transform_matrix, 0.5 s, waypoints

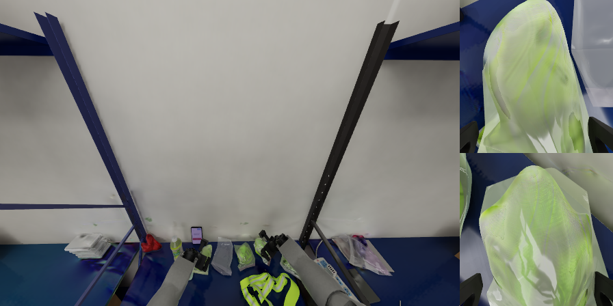R 660 -182 54, 31 30 -90, 68 -73 0, 89. L 594 236 56, 37 -17 -91, -40 -92 1, 89. Base. Camera 146 61 1008, 91 0 -42, 1 -100 0
right matrix: 0.658 0.685 0.313 0.660 0.616 -0.729 0.300 -0.182 0.434 -0.005 -0.901 0.054; gripper: 0.089
left matrix: 0.837 -0.398 0.375 0.594 -0.359 -0.917 -0.172 0.236 0.412 0.009 -0.911 0.056; gripper: 0.089
base: 0.000 0.000 0.000

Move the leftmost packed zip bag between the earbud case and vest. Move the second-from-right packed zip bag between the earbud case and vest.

right matrix: 0.657 0.687 0.309 0.674 0.616 -0.726 0.306 -0.166 0.435 -0.011 -0.901 0.021; gripper: 0.084
left matrix: 0.838 -0.397 0.374 0.608 -0.358 -0.918 -0.173 0.229 0.412 0.011 -0.911 0.024; gripper: 0.084
